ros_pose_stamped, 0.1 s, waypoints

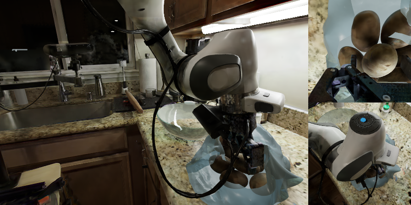R 609 -154 60, 18 -10 -98, 45 89 -1, 73. Camera 226 -359 361, 45 84 -31, 88 -48 -3
pose: {position: {x: 0.6091, y: -0.1540, z: 0.0600}, orientation: {x: 0.230, y: 0.967, z: -0.029, w: 0.100}}
gripper: {position: 0.0730}

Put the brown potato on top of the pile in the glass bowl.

pose: {position: {x: 0.6089, y: -0.1537, z: 0.0606}, orientation: {x: 0.230, y: 0.968, z: -0.026, w: 0.099}}
gripper: {position: 0.0692}
